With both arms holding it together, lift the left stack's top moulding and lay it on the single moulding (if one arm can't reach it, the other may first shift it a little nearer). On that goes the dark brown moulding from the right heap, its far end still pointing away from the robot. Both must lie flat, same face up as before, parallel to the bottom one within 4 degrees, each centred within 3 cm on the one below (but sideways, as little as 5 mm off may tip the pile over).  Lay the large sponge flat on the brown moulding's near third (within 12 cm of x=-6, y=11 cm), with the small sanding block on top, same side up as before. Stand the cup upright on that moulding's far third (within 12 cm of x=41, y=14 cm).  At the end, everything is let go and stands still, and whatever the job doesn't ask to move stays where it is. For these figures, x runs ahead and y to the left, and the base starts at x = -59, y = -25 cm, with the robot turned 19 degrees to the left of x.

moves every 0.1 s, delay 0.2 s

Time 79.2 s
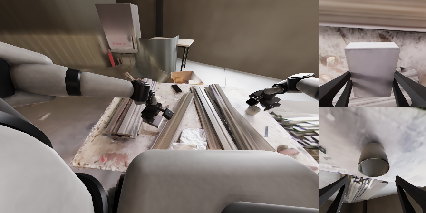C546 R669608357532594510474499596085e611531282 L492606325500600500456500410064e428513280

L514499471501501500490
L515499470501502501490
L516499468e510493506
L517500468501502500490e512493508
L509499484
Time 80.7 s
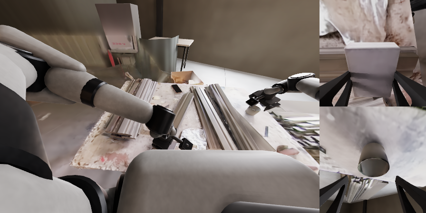C546 R669608357532594510474499596085e611531282 L506610292500600498450498413064e438514289

L499502504502500500524
L500502503501500500516
L500502503
L499501502
hold
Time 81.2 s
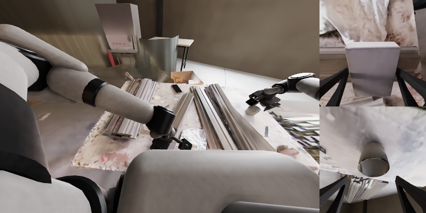C546 R669608357532594510474499596085e611531282 L506611293499600499450498413087e439514289

hold
hold
hold
L500488500
L500476500
L501466511500502500495
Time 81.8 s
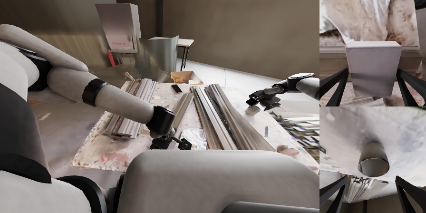C546 R669608357532594510474499596085e611531282 L506611293499600500450499413087e439512288

L502463521500503500495e501461473
L500478532501504500500e506471483
L499494539501504501500
L500502538500505501500
L503500522500504500500
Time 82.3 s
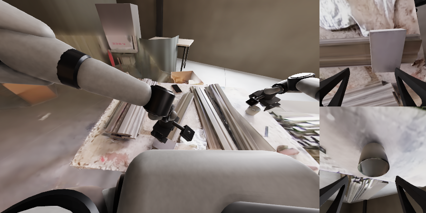C546 R669609359532594510473499596085e611533284 L506600304500600500446500416082e439502281

L503502520499504500500
L503503527499505500500
L502503538500505501500
L501502521499504501500
L503503519499504500500
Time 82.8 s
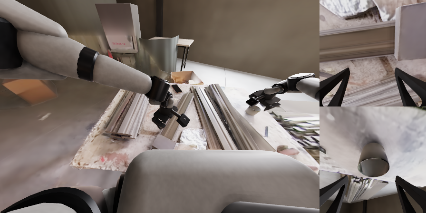C546 R669609359532594510473499596085e611533284 L507601320500600501440501420082e441503285

L504503526499506500500
L502503538500505500500
L502502521499503500500
L503503519499504501500
L504503526499506501500
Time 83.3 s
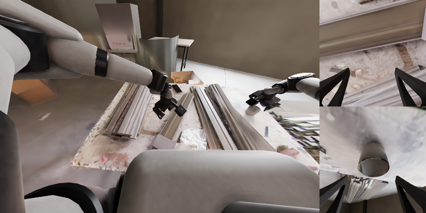C546 R669609359532594510473499596085e611533284 L508602335500600501434501425082e444507290

L503503538500505500500
L501503521499503500500
L502504519498504501500
L505503526498506501500
L503503537500505500500
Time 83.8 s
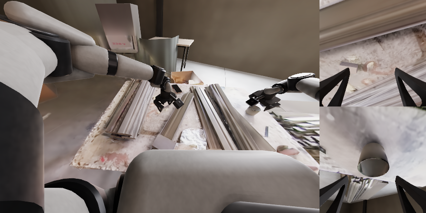C546 R669609359532594510473499596085e611533284 L509604348500600501429501430082e447512295

L502503520499504500500
L503505518499504501500
L504504527499506501500
L504504536500505500500
L502505520499503500500
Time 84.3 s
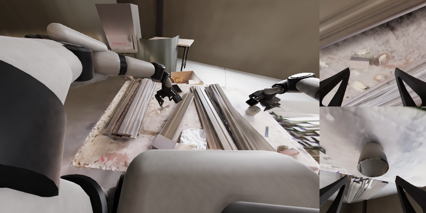C546 R669609359532594510473499596085e611533284 L510605362500600501422500437082e453518301

L503514509
L503519508499503501500
L502520509
L502516507499502500500
L504510505
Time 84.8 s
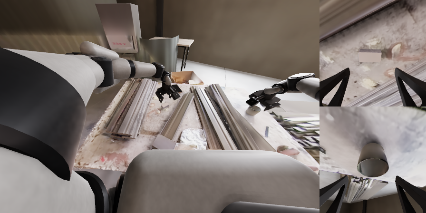C546 R669609359532594510473499596085e611533284 L510610373499600501419500441082e459525306

L503509502
L502509499
L501508499
L501506500
L501505500
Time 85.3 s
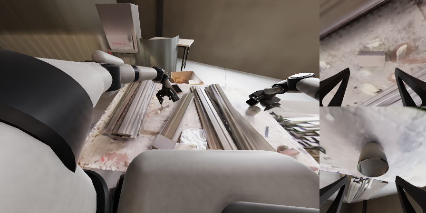C546 R669609359532594510473499596085e611533284 L511615374499600500419499442082e462529307

L501506500
L501506500
L500506500
L501504500
hold
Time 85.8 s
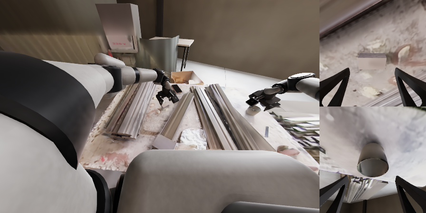C546 R669609359532594510473499596085e611533284 L511618374499600500419499442082e463531308

hold
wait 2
L501509500500501499500
L502517500500503499500
L501519499
L502516499
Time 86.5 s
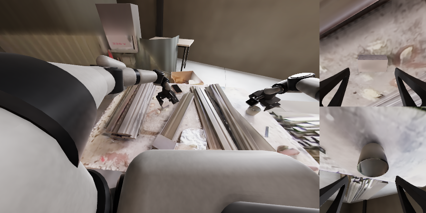C546 R669609359532594510473499596085e611533284 L511621375499600500418500443082e463532308

L502507500500500499460
L502502500500500499460
L501499501500500499471
L500499501500500500490
L500499501500500500491
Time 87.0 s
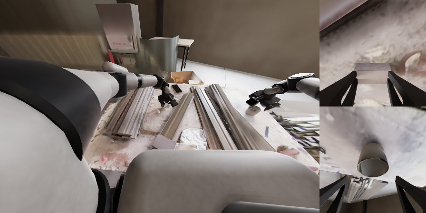C546 R669609359532594510473499596085e611533284 L511626374500600500417500444048e464536308

L501499501500500500491
hold
hold
hold
hold
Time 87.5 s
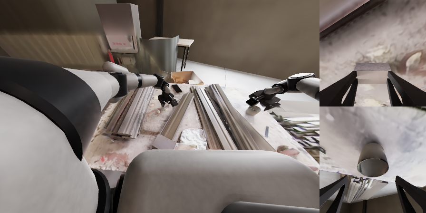C546 R669609359532594510473499596085e611533284 L511626375500600500417500444048e464534308

L500491500
L500483500
L500469499
L498458501
L497455502
L497457502
L498466502
L498475501
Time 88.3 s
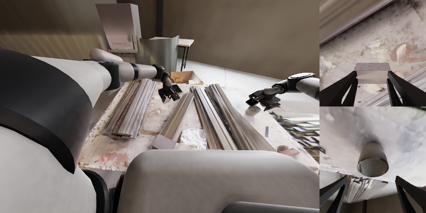C546 R669609359532594510473499596085e611533284 L512610374501600499416500445047e462528307

L499488499
L499495499
L500498499
L500498499
L500498499
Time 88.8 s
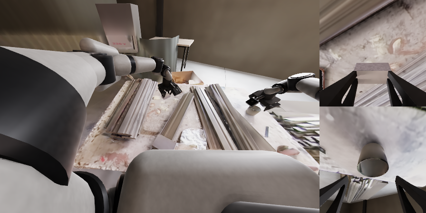C546 R669609359532594510473499596085e611533284 L512603375501600500417500445048e460523306

L500498499
L500498500
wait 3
L499499489
L498499478500502500490
L496500469501504500490
L495500468501504500490
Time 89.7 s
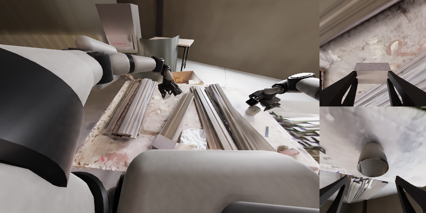C546 R669609359532594510473499596085e611533284 L512602371500600499416500445048e458521305

L495499469501504500490
L496498469501503499490
L496499467501503499490
L496499467500503500490
L497499467500504500490
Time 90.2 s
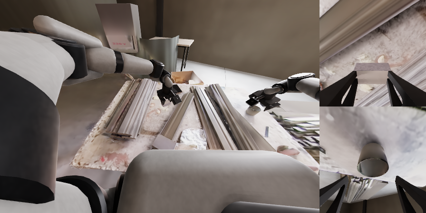C546 R669609359532594510473499596085e611533284 L510602354500600499413500451048e450514298

L497499466501504499490
L497499466501504499490
L496499468501503500490
L496499468501503500490
L497499467501504499490
